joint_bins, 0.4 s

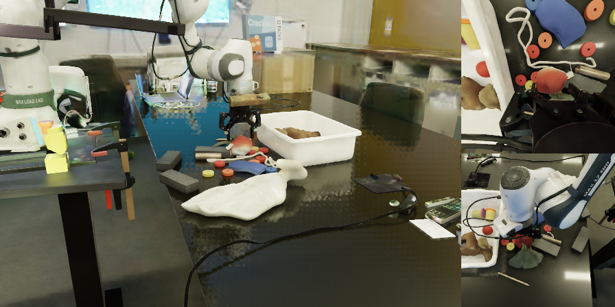R joints -15 52 23 -102 -35 148 -58, 634 94 58, 2 1 -100, -100 5 -2, 84. Camera 195 -1127 463, 30 90 -33, 95 -31 0

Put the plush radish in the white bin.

126 129 130 127 128 125 123 246
